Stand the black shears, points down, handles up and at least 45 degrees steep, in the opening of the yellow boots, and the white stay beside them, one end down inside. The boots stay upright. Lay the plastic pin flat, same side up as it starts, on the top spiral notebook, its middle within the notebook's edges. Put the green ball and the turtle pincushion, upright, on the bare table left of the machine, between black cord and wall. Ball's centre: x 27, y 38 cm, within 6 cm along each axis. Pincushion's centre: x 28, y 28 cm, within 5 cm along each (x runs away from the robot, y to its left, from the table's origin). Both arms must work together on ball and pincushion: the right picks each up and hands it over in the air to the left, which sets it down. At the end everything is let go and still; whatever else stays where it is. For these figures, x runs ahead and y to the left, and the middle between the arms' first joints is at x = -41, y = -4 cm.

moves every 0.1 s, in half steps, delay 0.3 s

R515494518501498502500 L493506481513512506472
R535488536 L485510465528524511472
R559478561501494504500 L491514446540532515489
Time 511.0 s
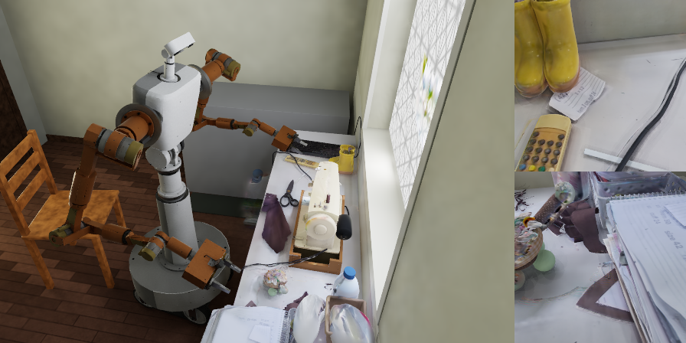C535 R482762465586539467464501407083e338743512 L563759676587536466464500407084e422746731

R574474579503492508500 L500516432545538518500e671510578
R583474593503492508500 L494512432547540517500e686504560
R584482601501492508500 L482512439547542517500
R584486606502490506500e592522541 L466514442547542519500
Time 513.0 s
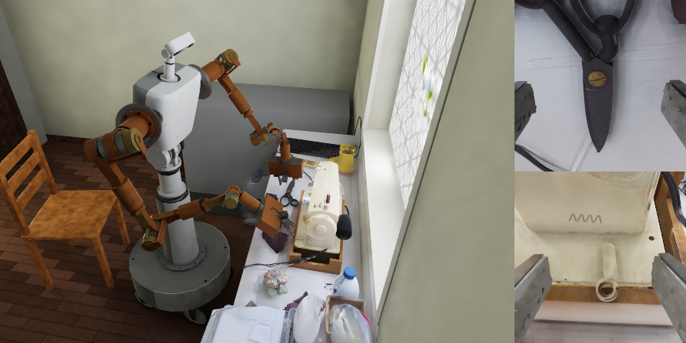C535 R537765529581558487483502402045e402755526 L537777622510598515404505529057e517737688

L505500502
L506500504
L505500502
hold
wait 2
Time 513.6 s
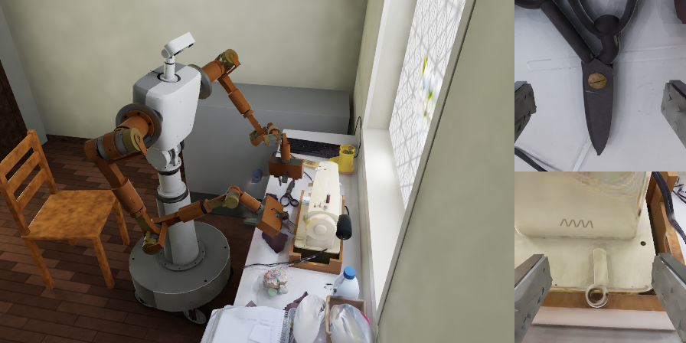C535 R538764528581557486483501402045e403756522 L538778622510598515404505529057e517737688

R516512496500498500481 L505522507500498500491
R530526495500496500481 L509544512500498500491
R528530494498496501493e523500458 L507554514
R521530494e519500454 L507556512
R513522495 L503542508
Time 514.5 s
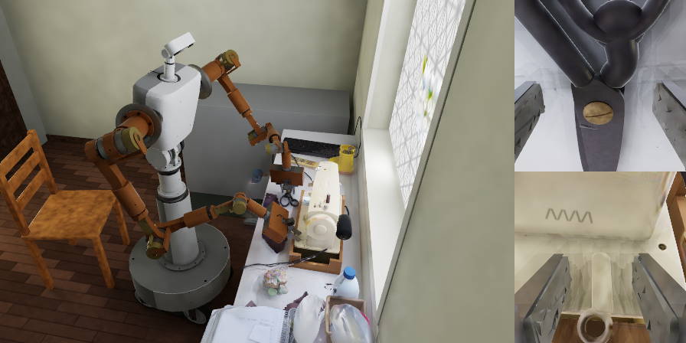C535 R544771527581558488485500401027e407756515 L540790625510598515404505528049e514740693

hold
hold
hold
R499500498500498500480 L501500502500498500460
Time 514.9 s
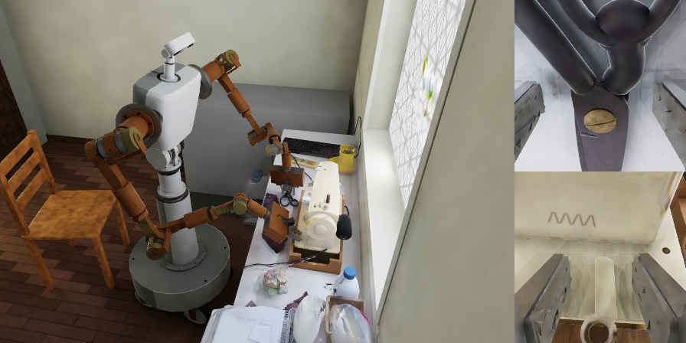C535 R544771527581557488485500401027e407756514 L540791625510598515404505528049e514740694

R500500500500498500480 L500500500500498500460
R500500500500500500494 L500500500500500500470
L500500500500500500476
L500500500500500500476
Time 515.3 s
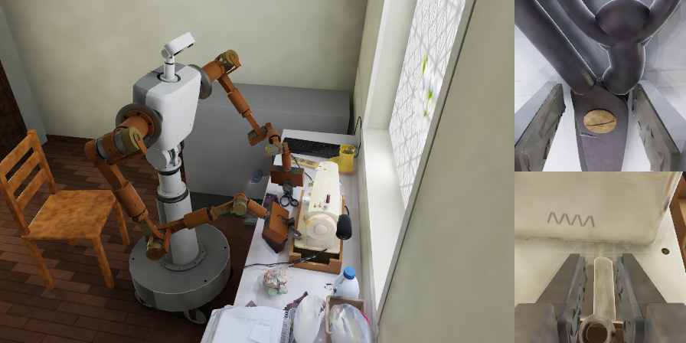C535 R544771527581557488486500401010e407756513 L540791625510598515404505528027e514740694

L500500500500500500476
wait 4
R495478498 L499478509
R490456495 L498456518
R456438480 L506430545498498501490
R425430464 L513410565497496499490
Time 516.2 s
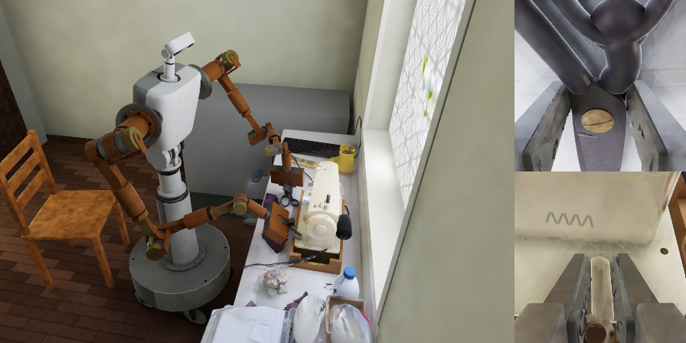C535 R544771527581557488486500401008e407756513 L540791626510598515404505528025e514740694

R414442434e444506440 L547404564484480491490
R417452413e439502422 L574406552469464484490
R428472390500498500500 L594410547463454480490
R438484382 L598414541460452478490
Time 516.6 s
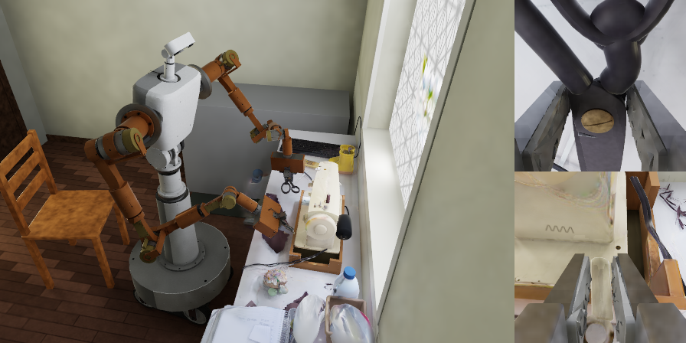C535 R533759522581557489486501401008e402756508 L542776635510599513403507524025e517739700

R441488375 L600414540458452477490
R442488376e427476412 L599414538458452477490
R442488376e422468416 L602414539458450477490
R442488376 L602414539458450477490e488508513
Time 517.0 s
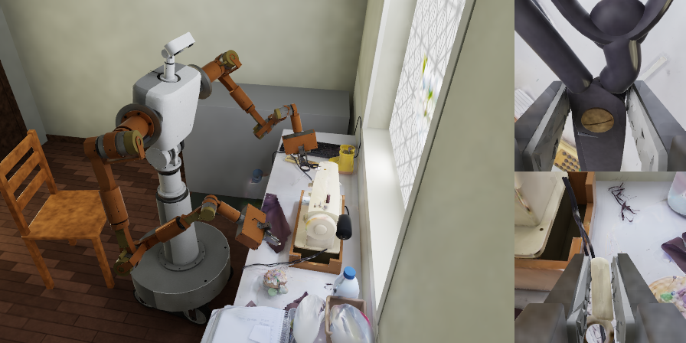C535 R518753499581558490487501401008e389754490 L561757644524597491403522487025e519738712

R444490376 L601420542458452477490e483512506
R444494376498498501500 L601428544458452477490
R444514378 L606444551458450477490
R447534379 L607456554458450477490
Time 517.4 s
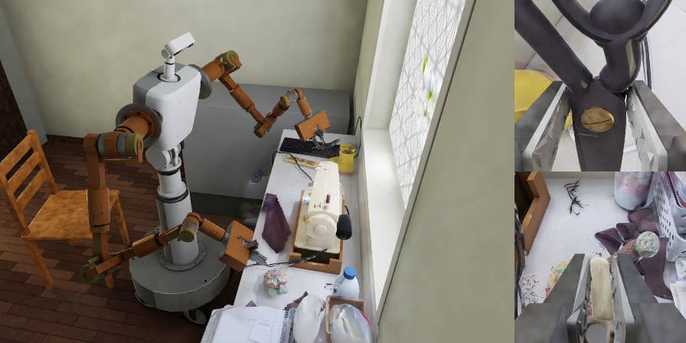C535 R506750473581558490487501401008e372747471 L583739652546585474420527446025e517739719

R454556391 L608476561458452479490
R460570402 L606492563461456480490
R471558426 L583498551471466485490
R477544444 L559502538479474489490
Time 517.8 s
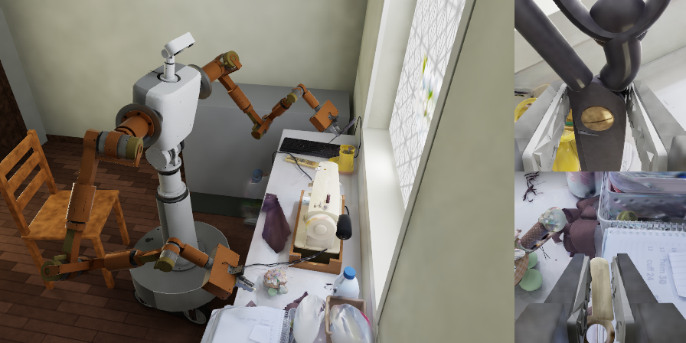C535 R496755448581557490488500401008e355734457 L606727663569566471451515414025e512742719

R490522474 L530500519489486493490
R497506492 L506500504
L500498500
hold
